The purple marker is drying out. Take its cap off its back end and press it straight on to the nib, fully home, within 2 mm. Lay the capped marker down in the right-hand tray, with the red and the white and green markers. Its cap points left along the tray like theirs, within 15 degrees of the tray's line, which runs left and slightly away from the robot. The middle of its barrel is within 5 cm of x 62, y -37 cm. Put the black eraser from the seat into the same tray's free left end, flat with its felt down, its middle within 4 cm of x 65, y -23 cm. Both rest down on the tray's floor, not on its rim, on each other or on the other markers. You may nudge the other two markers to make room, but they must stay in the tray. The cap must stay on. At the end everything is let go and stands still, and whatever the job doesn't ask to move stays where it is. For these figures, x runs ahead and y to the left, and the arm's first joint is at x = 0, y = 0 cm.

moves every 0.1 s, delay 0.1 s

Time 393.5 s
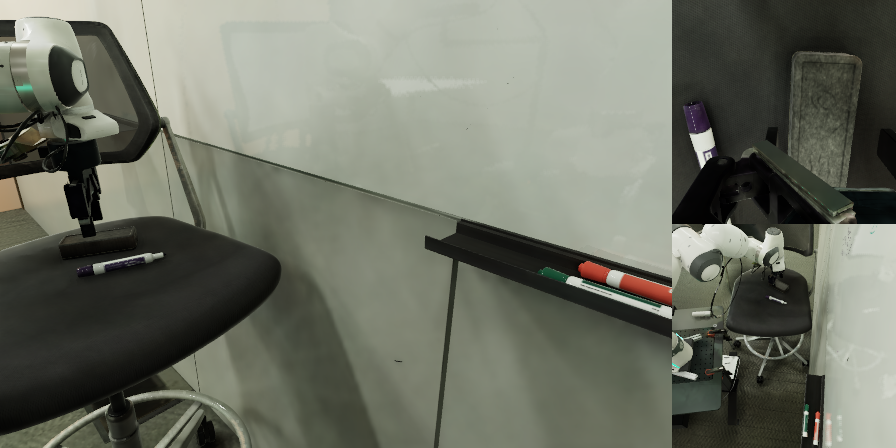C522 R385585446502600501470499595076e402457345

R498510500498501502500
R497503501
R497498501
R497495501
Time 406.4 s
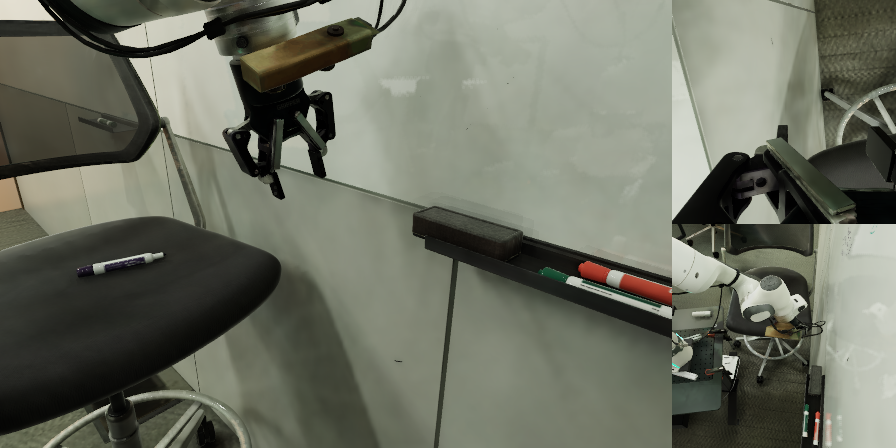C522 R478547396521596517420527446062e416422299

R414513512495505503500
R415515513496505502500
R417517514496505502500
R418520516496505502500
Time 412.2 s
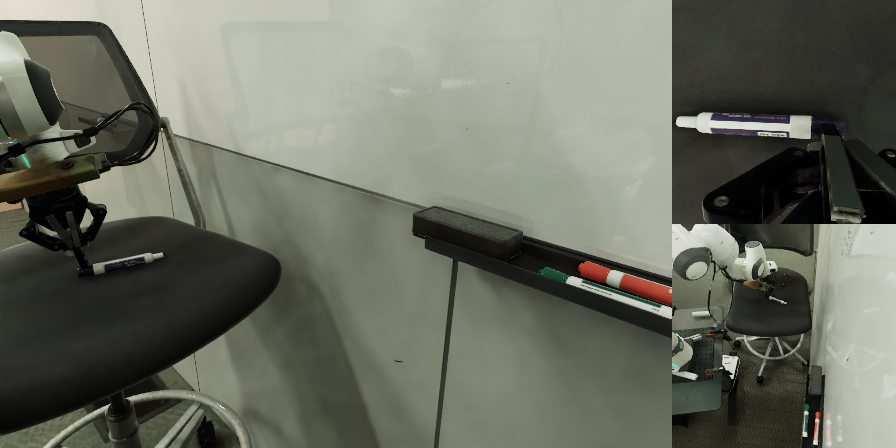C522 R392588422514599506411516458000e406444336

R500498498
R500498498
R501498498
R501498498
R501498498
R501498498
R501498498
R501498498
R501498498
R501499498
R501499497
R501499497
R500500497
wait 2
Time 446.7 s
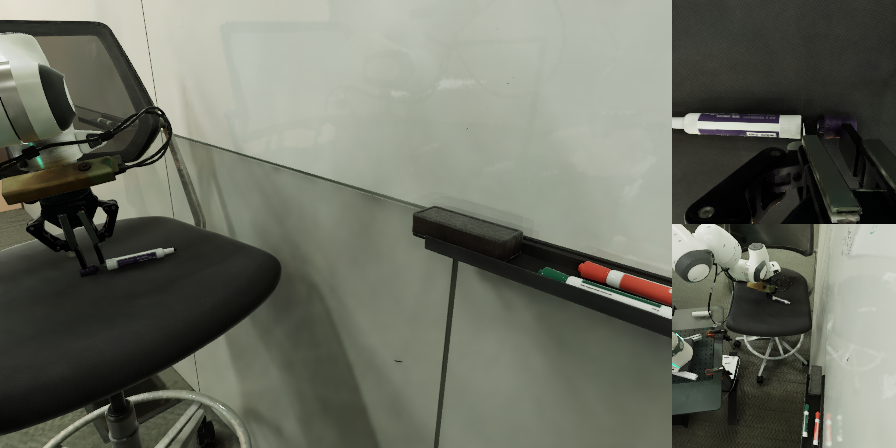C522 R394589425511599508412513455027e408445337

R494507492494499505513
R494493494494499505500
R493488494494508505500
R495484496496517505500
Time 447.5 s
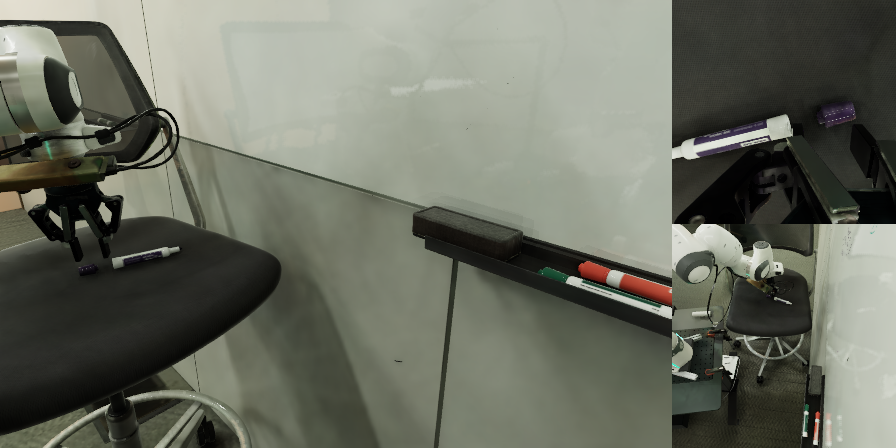C522 R393586426505600503400504502041e407445336

R498492491498562503500
R498493491498562503500
R498493491498556503500
R498493491498550503500
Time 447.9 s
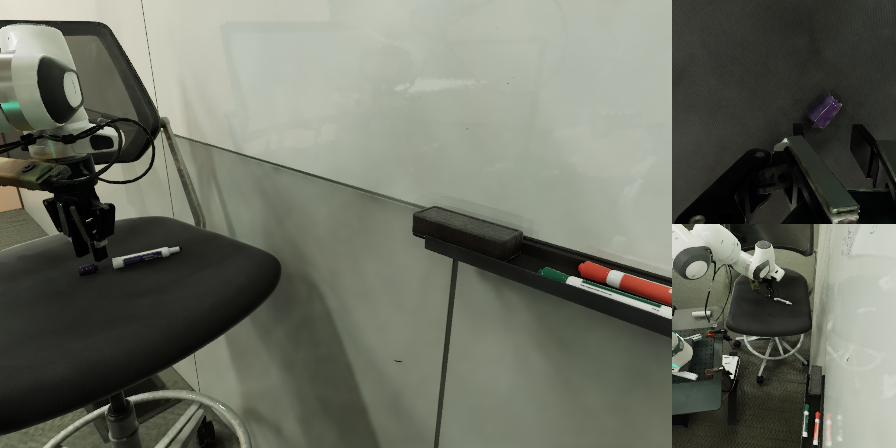C522 R393586426503600501419501559041e404444336

R498496491498541503500
R497499491498534502500
R497506492498526502500
R497512492499521502500
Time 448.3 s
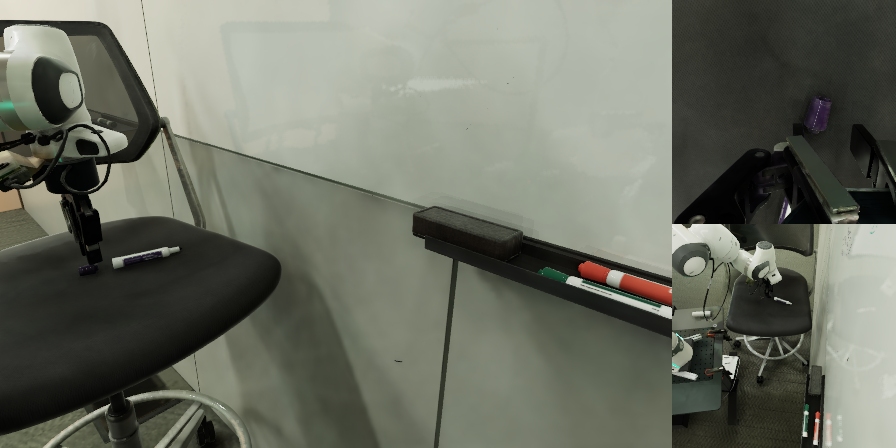C522 R393587425502600501441501581041e402445337

R497514493499516502500
R497516493499513502500
R496512494499509502500
R496507495499506502500
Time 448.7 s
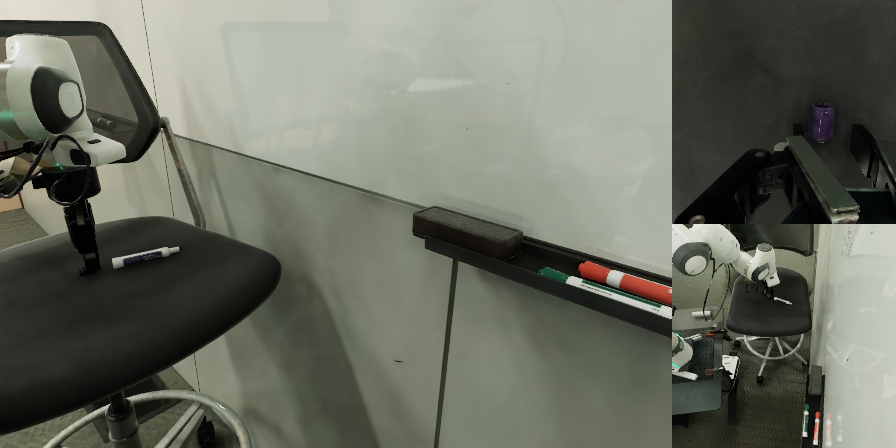C522 R393591424502600500453501588041e401446338

R496503496499503502500
R496500496499502502500
R496500497
R496500497
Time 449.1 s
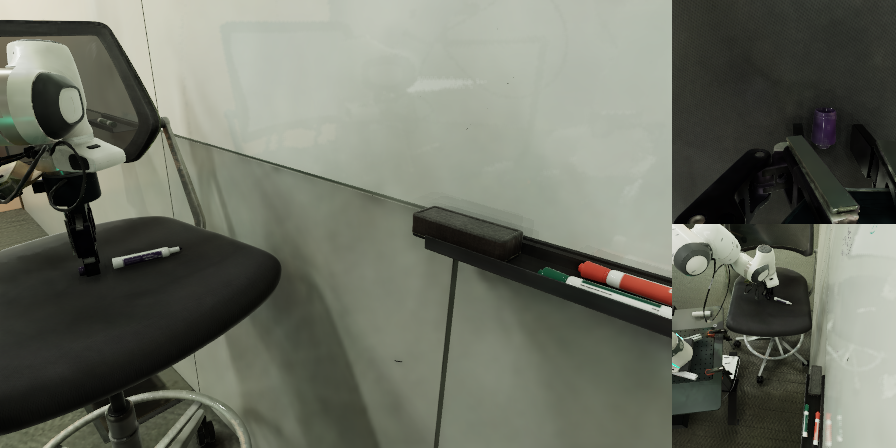C522 R393591424501600500455501589041e401446338

R497500497
R498500497
R499500497
R500500497
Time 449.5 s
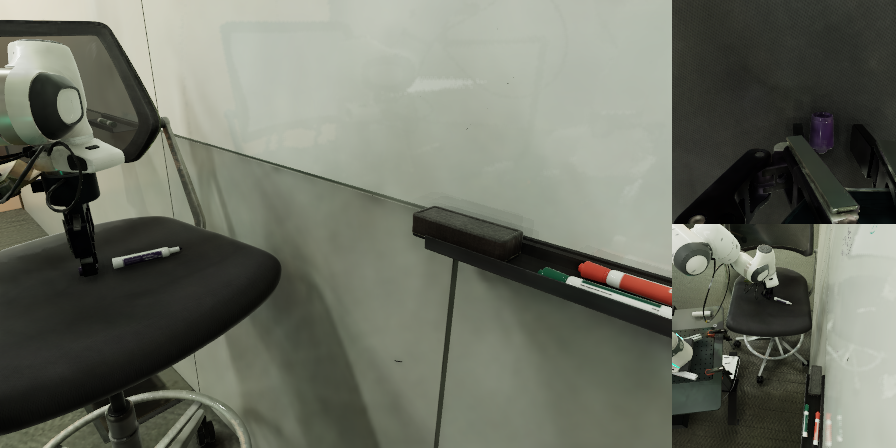C522 R392591424500600500456500590041e401446338

R501500497
R501500497
R501500497
R501500498
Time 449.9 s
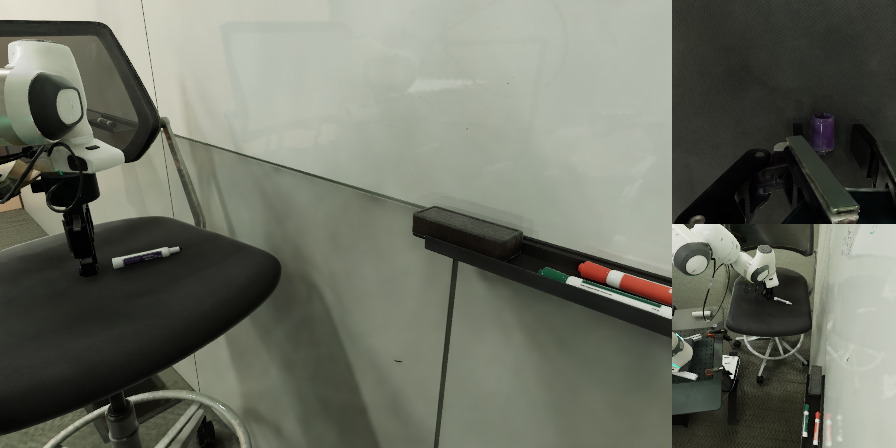C522 R392591424500600500455500590040e400446338

R501499498
hold
hold
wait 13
R500500500500500500460
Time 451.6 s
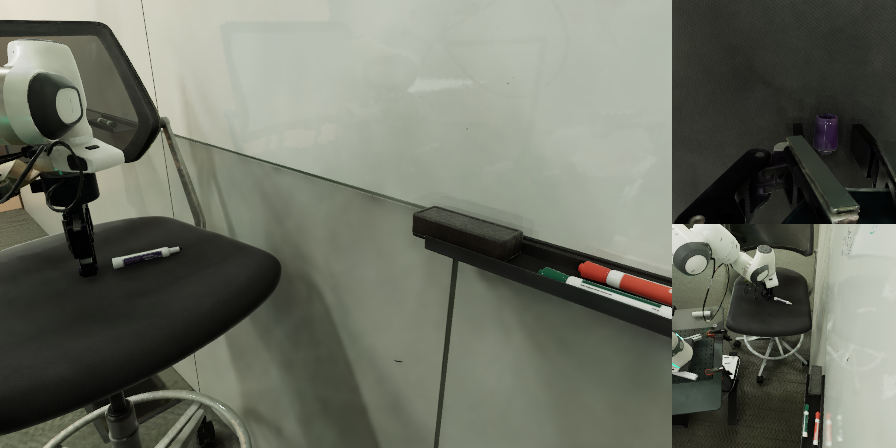C522 R393591423500600499455501589039e401446338

R500500500500500500460
R499500501500500500463
R499500501500500500472
R499500501500500500482
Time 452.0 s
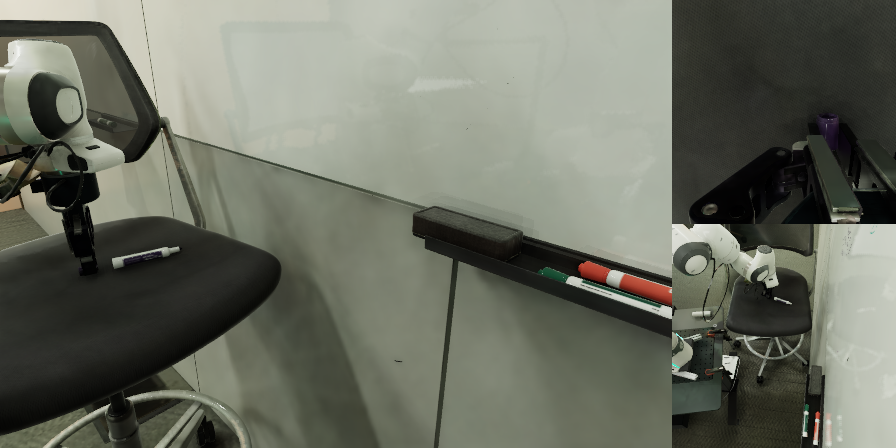C522 R393591423500600499455501589017e401446338

R499499501500500500483
R499494500500500500483
R499489499500500500483
R501475498
R502463496
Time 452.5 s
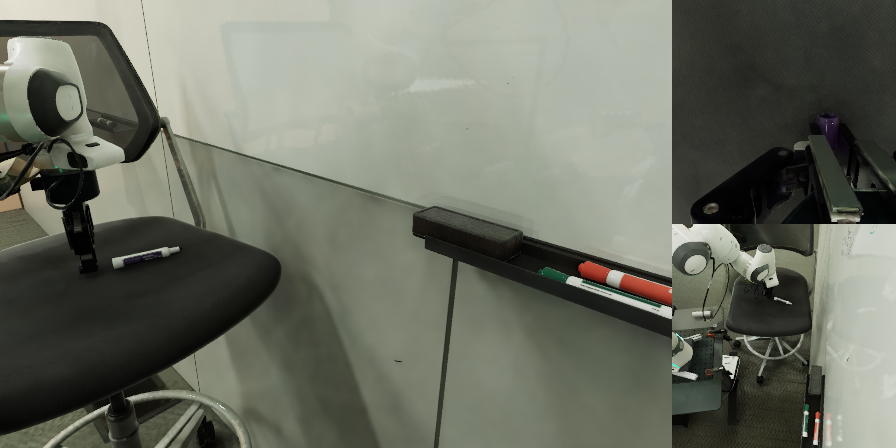C522 R393588424501600499455501590017e401444336

R520464505
R537469515500499501490
R555482527
R566492538500498501490
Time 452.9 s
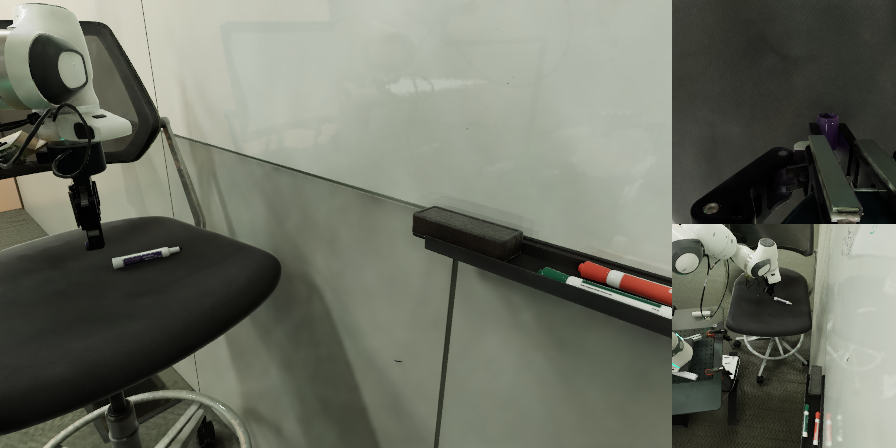C522 R404577426501600499455501589017e404442334

R567500544
R564505548500497501490
R555510547
R548512544
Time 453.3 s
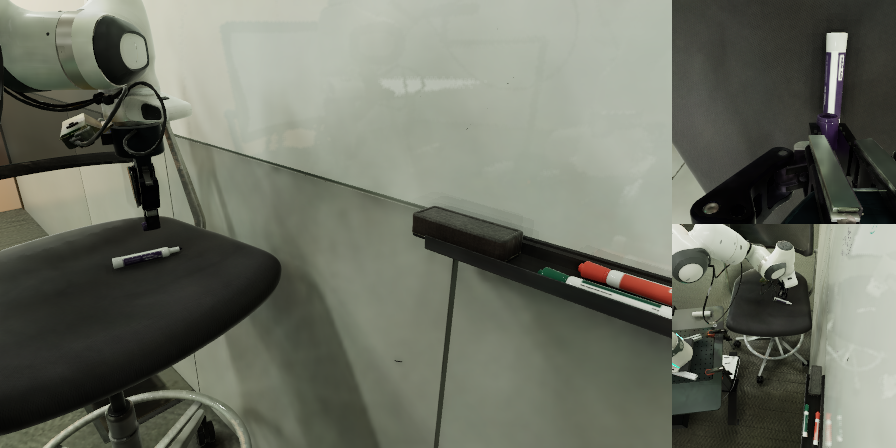C522 R423575435501600499453501588017e410445336

R536519537
R526525531
R514533522
R505537516
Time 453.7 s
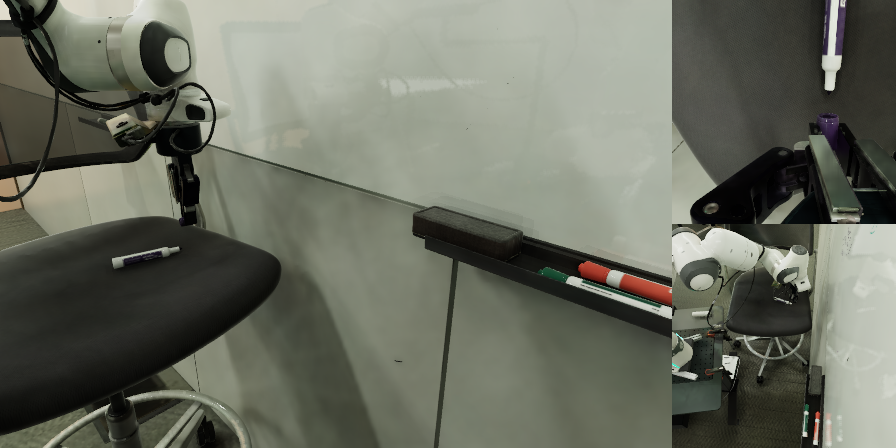C522 R432578442500600499453501588017e415452340

R501534511
R501528511
R501519512
R502513513503499500490
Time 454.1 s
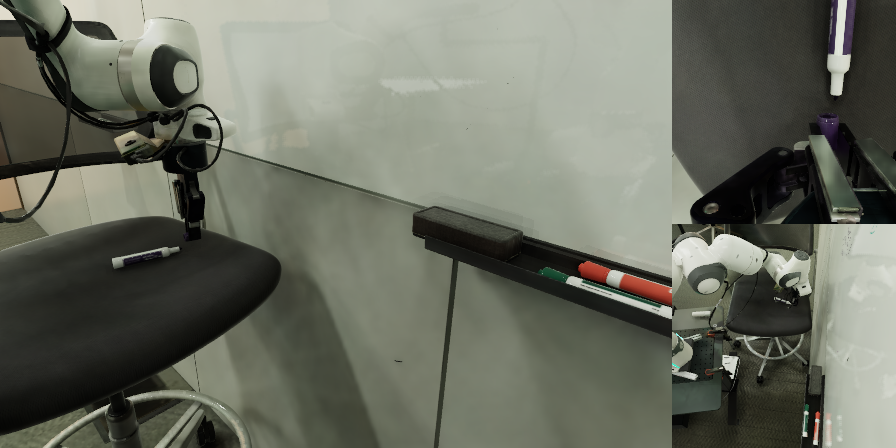C522 R432584441499600497453502588017e416456343

R502510512503499499490
R501510512503499499490
R501510511503499499490
R501510511
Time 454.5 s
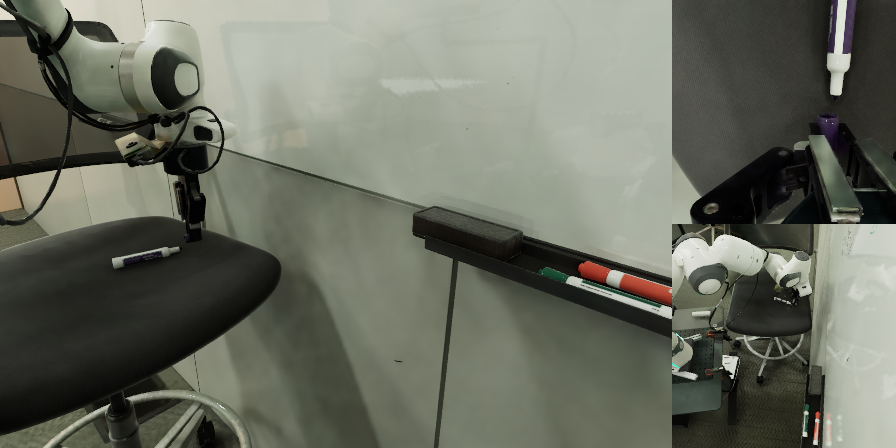C522 R432585442499600497452502588017e416457343

R501509510
R501507507
R501504504
R501501502
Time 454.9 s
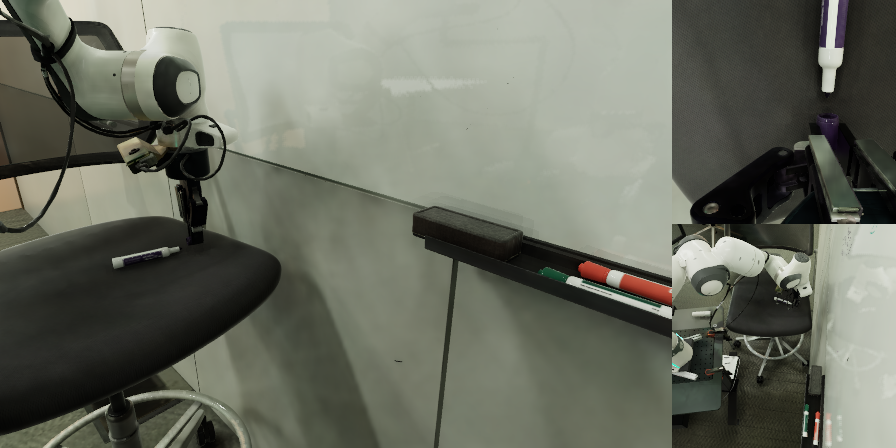C522 R432587444499600500452500588017e416459344

R502499500
R502498499
R502498498
R501499498
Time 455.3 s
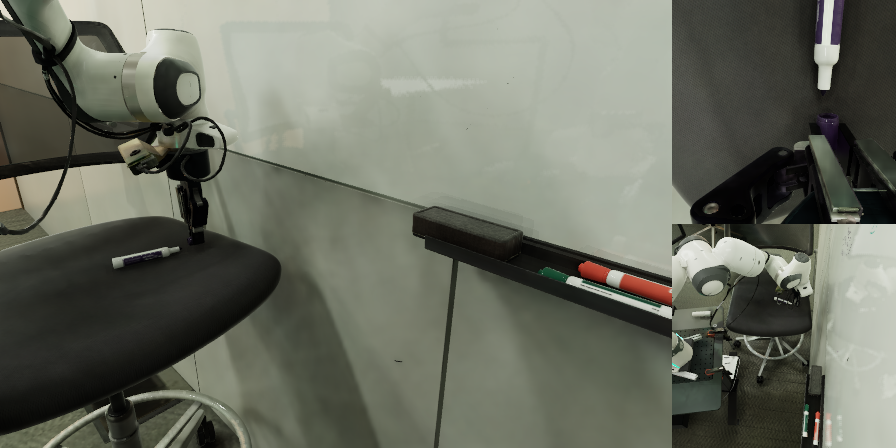C522 R432587445500600500452500588017e416460345

R501499498
R500499498
R500499498
R500499498
R500499498
R500499498
R500499498
R500499498
R500499498
R500499498
R500499498
R498500497
R497501496500502500490
R496503495
R495504494
R494504495500503500490
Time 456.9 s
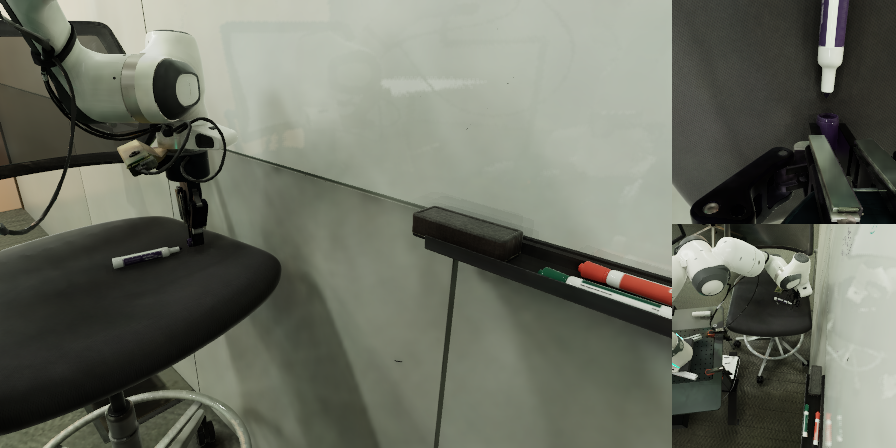C522 R432588444500600499451501587017e416459345

R495503496501504500490
R496502498501504500490
R497500499501503500490
R498500499
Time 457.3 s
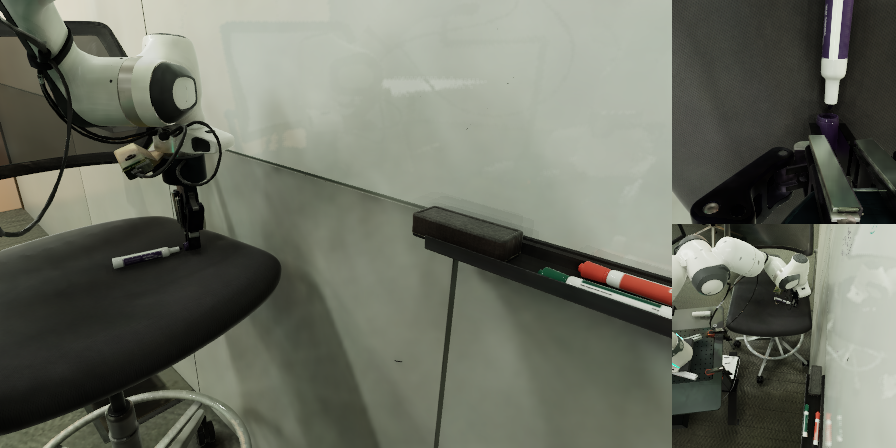C522 R431589443500600498452501588017e415459345

R498499500
R498499500
R498499500
hold
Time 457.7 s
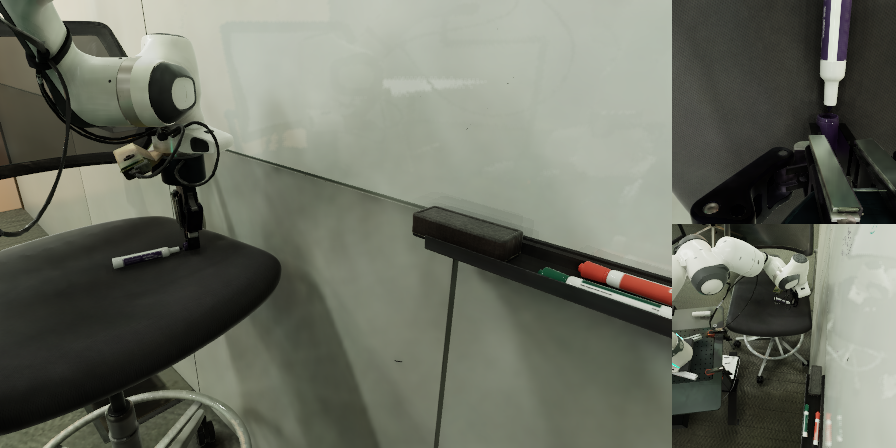C522 R430589443500600499453501589017e415459344

R499500499
R496500498
R494501497
R492501496
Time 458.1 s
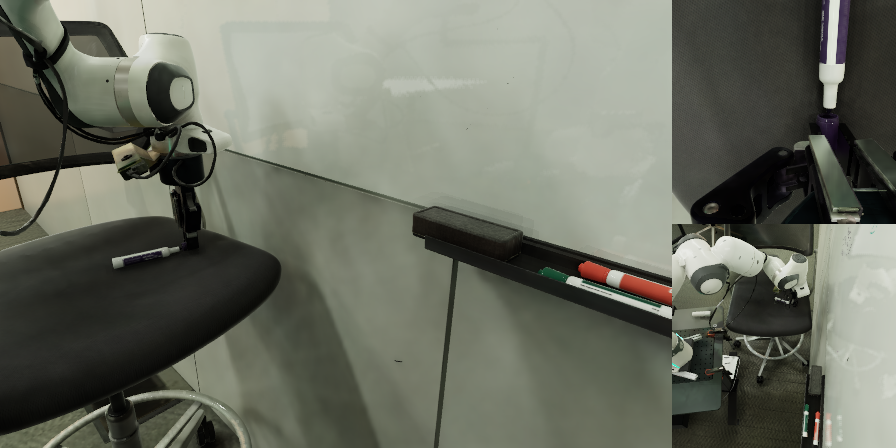C522 R429589442500600499454501589017e415458344

R491501496
R494500497
R496499498
hold
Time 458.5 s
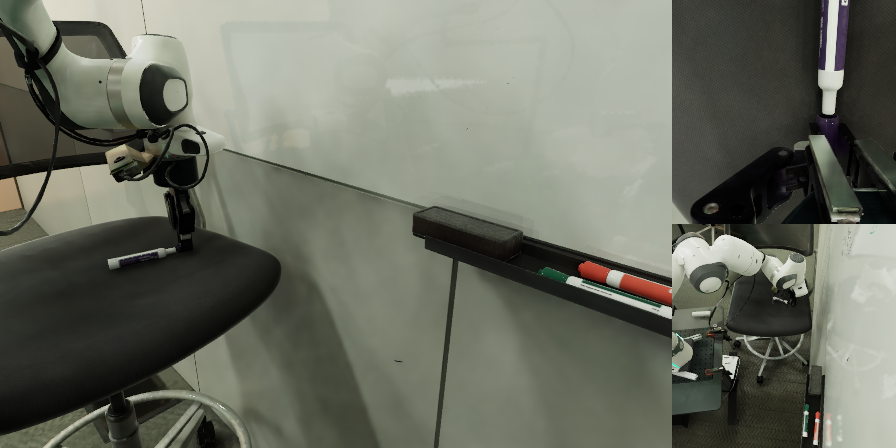C522 R427589441500600499454501589017e414457344

hold
hold
hold
hold
R500500501500500500540
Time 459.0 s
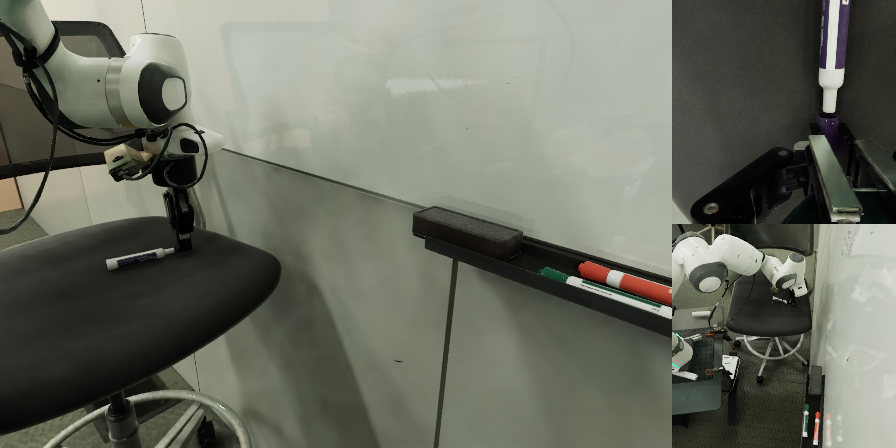C522 R427589441500600499454501589017e414457344

R500500501500500500540
R500495501500496501540
R500490500500491501540
R499484500500479502540
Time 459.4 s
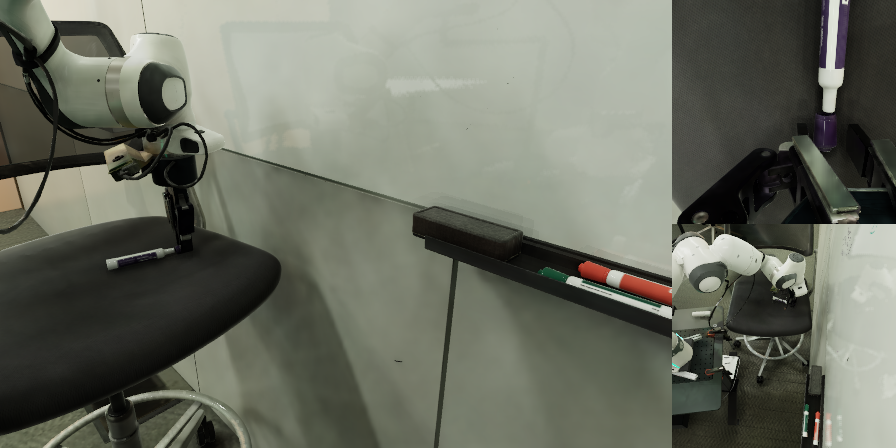C522 R427588442500600500451500587048e414456343

R497480498500468503540
R496484496500454504532
R497489494499444505523
R498495493499437505514
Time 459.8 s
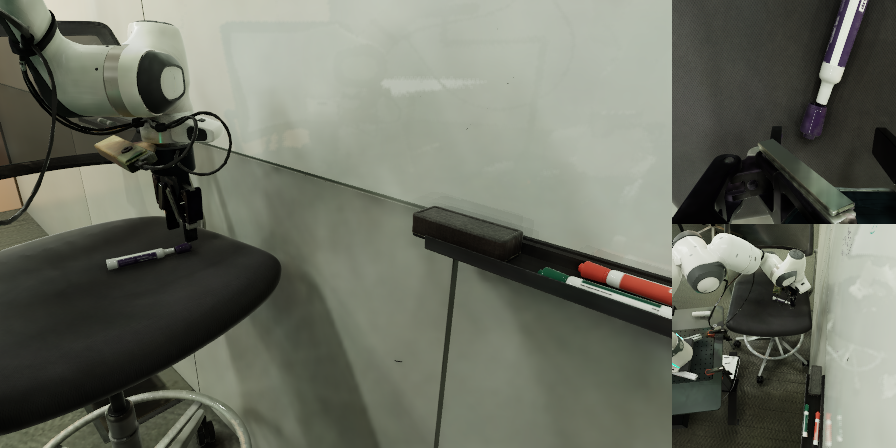C522 R426584442498600502418497557082e417455341

R498498494499434506505
R498501496499435506500
R498503499499438506500
R499505502500446505500
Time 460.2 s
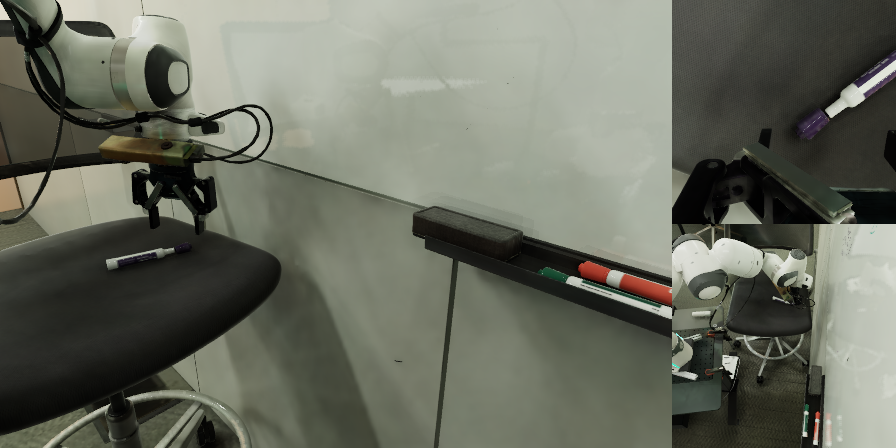C522 R425583440494600499400494504084e422455340

R501505505500453505500
R503504506500463504500
R504503507500471504500
R504506507499481503500
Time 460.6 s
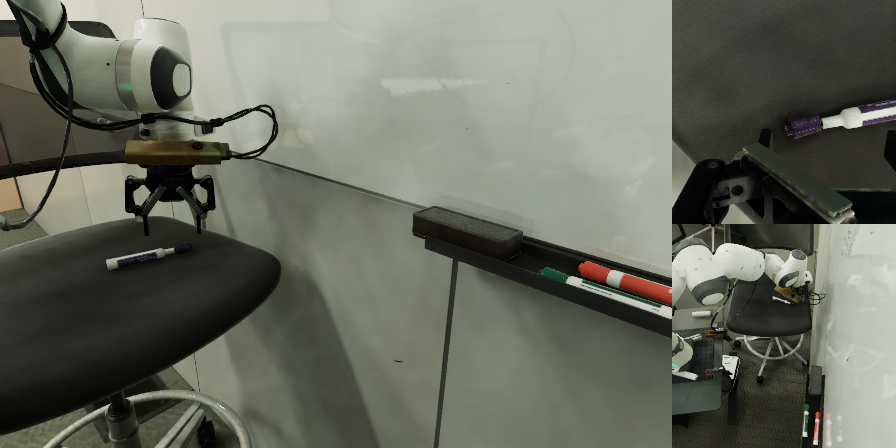C522 R423584440493600496408492461084e425457340

R504509507499489503500
R504511507499494502500
R504513507499497502500
R505513507500498502500
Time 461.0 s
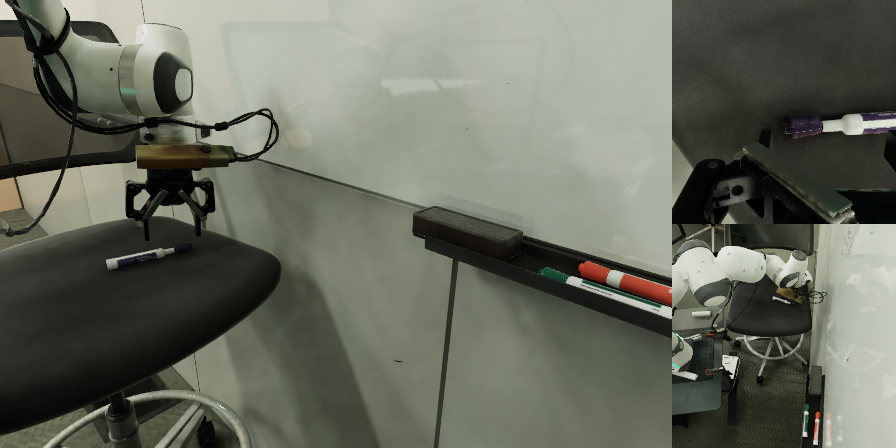C522 R423587439492600495410491456084e426459341

R505513508
R506513509
R506513510
R506514511
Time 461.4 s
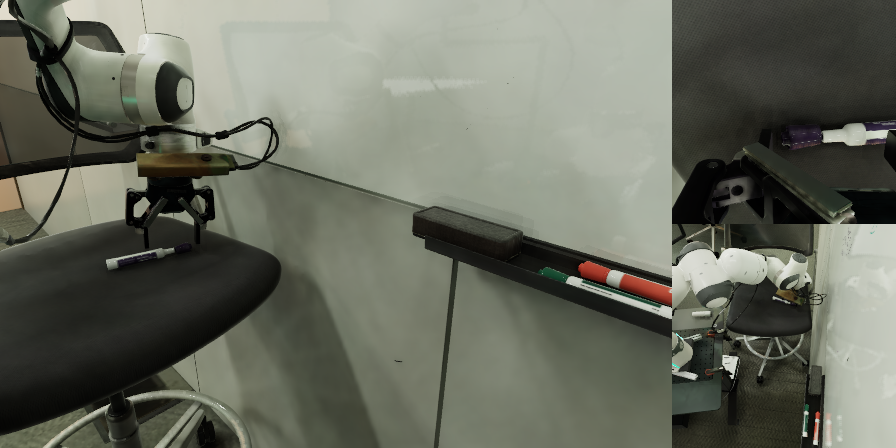C522 R423590439492599494411490456084e426461341

R506515511
R506516510
R506516508
R506515508
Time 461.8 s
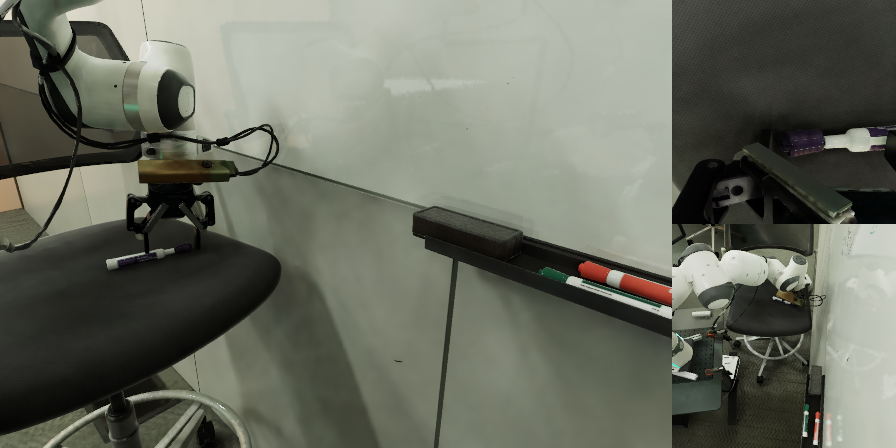C522 R422592439492599494411490456084e427462342

R506515508
R506514508
R506514508
R506514508
R506514508
R506514508
R506514508
R506514508501499501460
R506514508501499501460
R506514507501499501460
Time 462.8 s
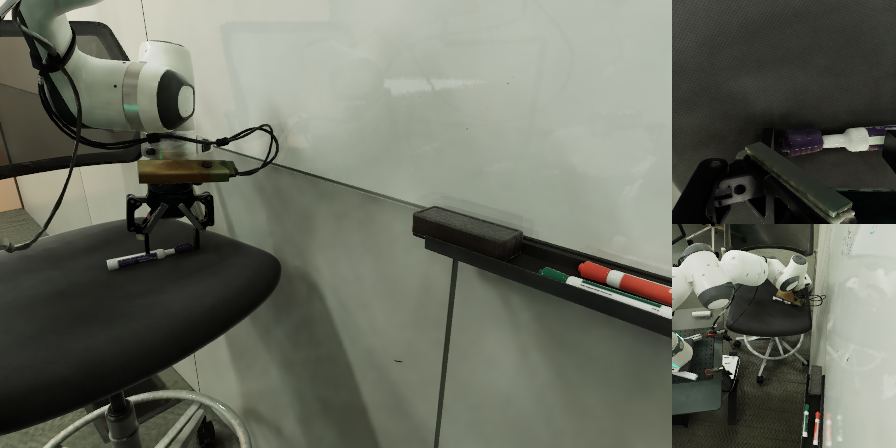C522 R422590439492600494411490456071e426462342

R508518505501499501469e507516505
R508520504500499501477
R509522502500500501487
R510524501
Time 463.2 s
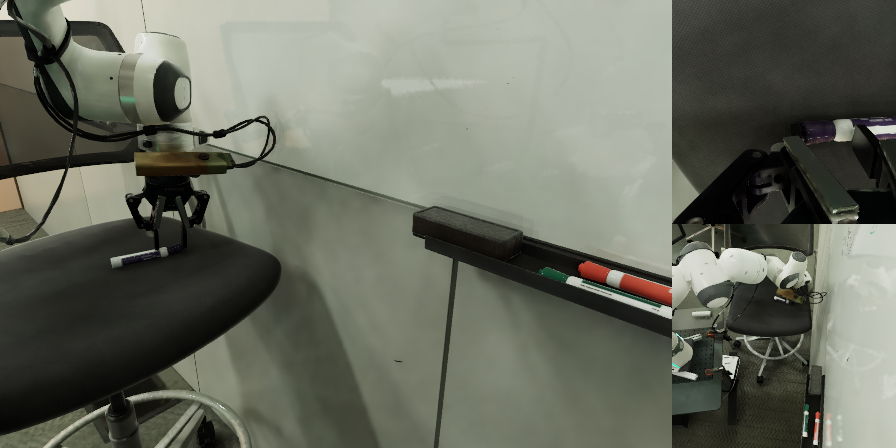C522 R422588440492600496411491455039e426460341

R508524500
R507519498
R506513497
R504500495
R503487492
R503486492499515500500
R503485493499530499500
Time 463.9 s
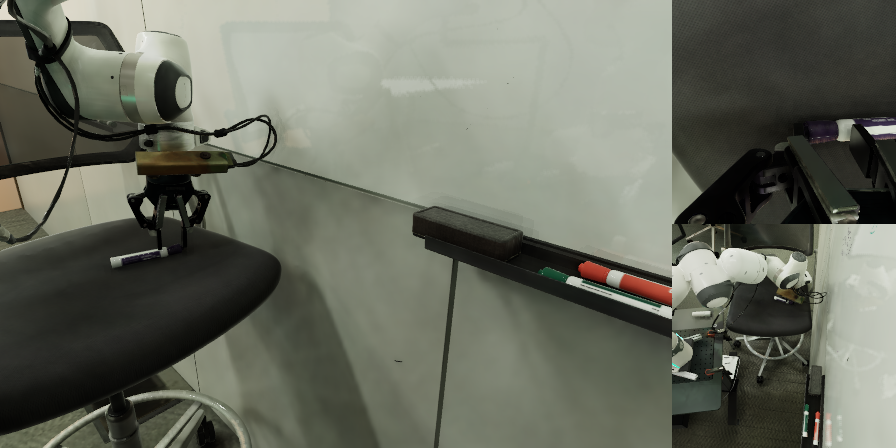C522 R422587440493600496410491458040e426459341

R503485495499547499500
R504486497499556497500
R505487499499562496500
R504487500499564496500
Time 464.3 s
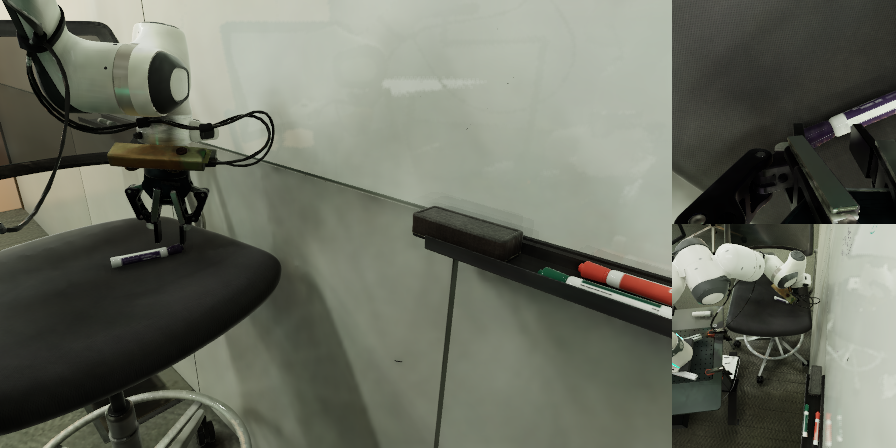C522 R423584439493600497400494507040e423455340

R503489501500561496500
R503490500500558496500
R503493500500550497500
R502495500500543498500
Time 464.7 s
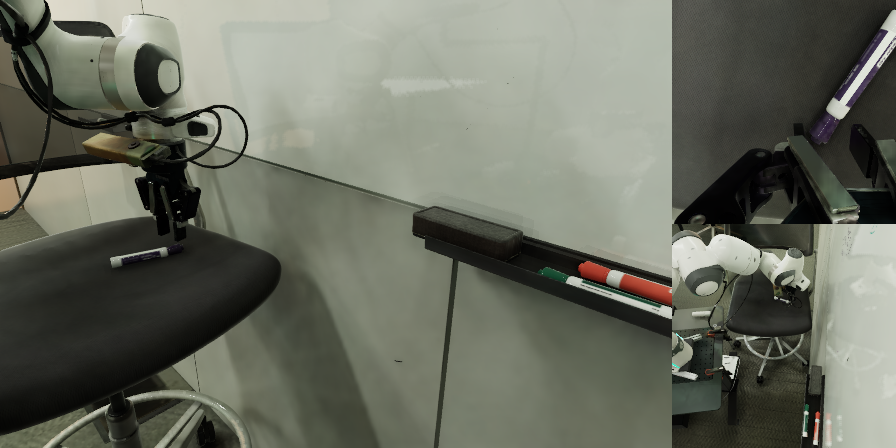C522 R423582439498600499425499566040e417452340

R502501500500534499500
R501507500500526499500
R501514500500520499500
R500519501500517500500
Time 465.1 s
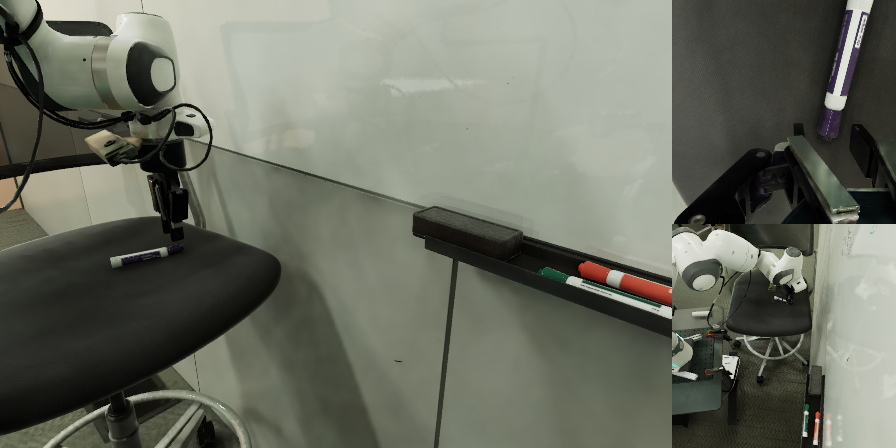C522 R424583438500600499446501584040e414452340

R499520502500513501500
R498521504500510501500
R499516505500507501500
R498511506501504501500
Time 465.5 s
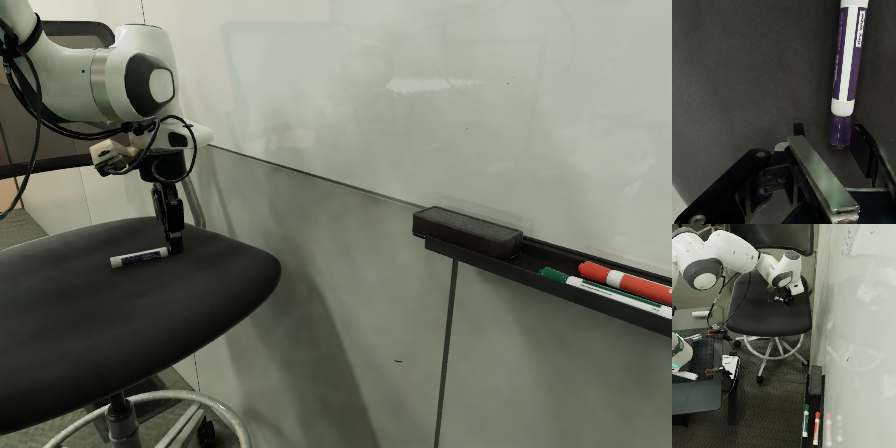C522 R424587437501600499454501589040e413453341

R498507507
R498505507
R499505506
R499505505
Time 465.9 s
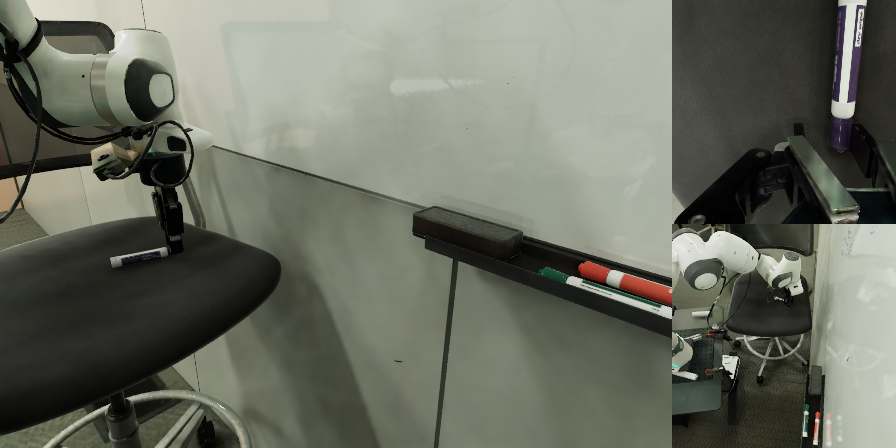C522 R424587438501600500455501589040e413453342

R499505505
R499504505
R500503505
R500501504
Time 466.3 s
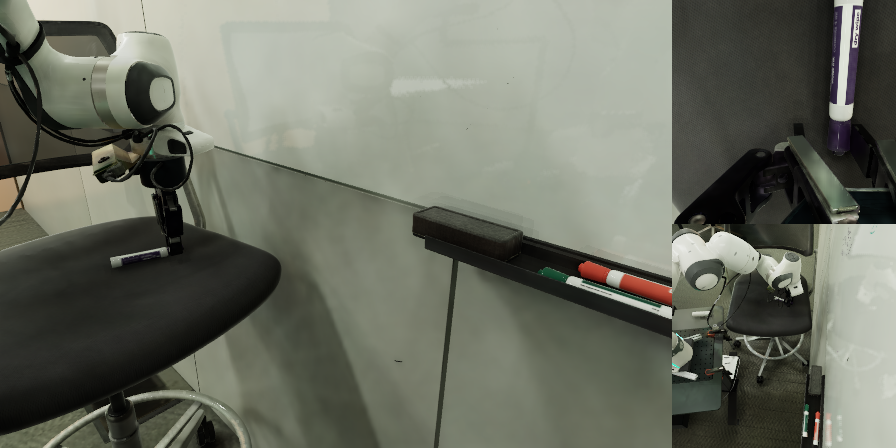C522 R424589438500600500456500590040e413454342

R501500502
hold
hold
hold
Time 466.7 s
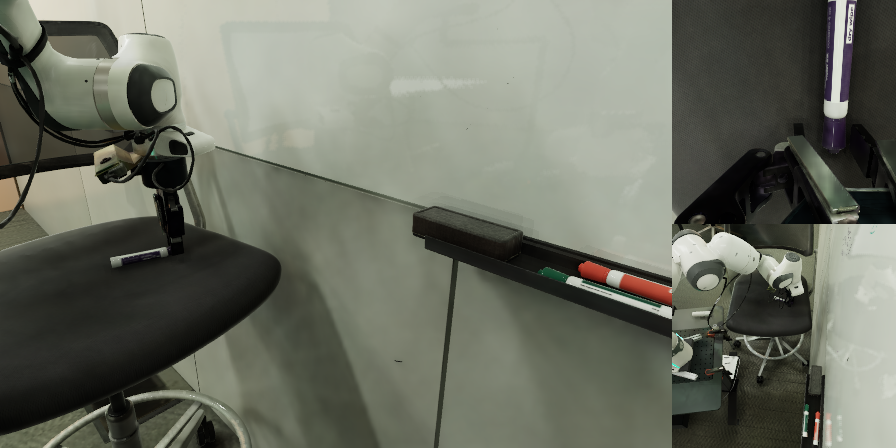C522 R424589439500600500456500590040e413455343

hold
hold
hold
hold
hold
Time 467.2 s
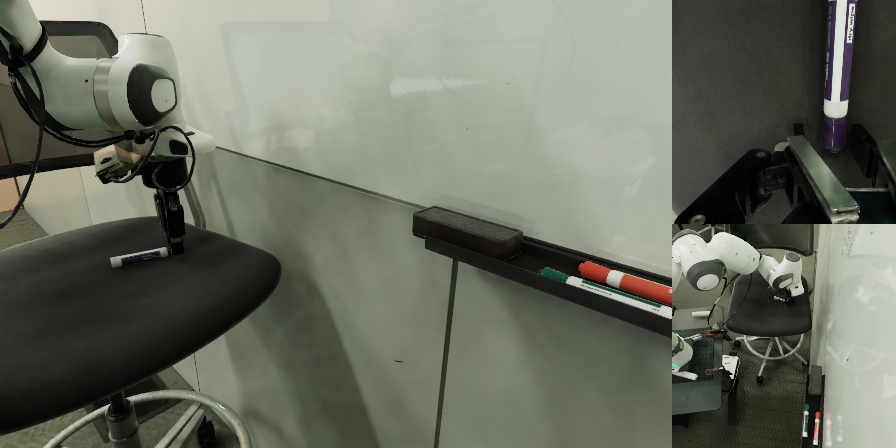C522 R424589439500600500455500589040e413455343

hold
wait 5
R499499498499500500460
R499499498499500500460
R500499499499500500463
